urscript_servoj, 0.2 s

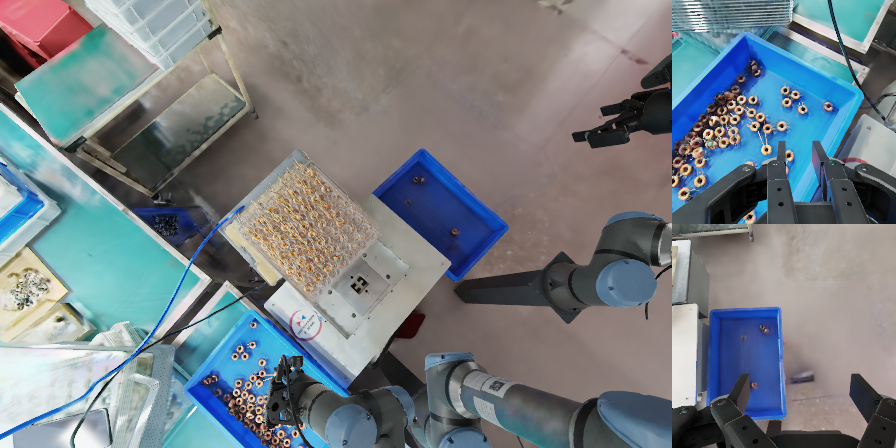R joints -71 -55 -112 -77 81 15, 376 -348 438, 45 -1 -89, 1 -100 2, 88. L joints -38 -76 -144 -16 84 5, 390 523 196, 43 37 -82, 69 -72 4, 26. Camera 449 301 1020, 17 -16 -97, -64 -77 1
servoj([-1.2464, -0.9571, -1.9598, -1.3506, 1.4137, 0.2588]) # right
rq_move(0) # right
servoj([-0.6640, -1.3179, -2.5156, -0.2873, 1.4612, 0.0839]) # left
rq_move(181) # left

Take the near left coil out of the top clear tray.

servoj([-0.7101, -1.1652, -2.5054, -0.4150, 1.3464, 0.2047]) # left
rq_move(180) # left
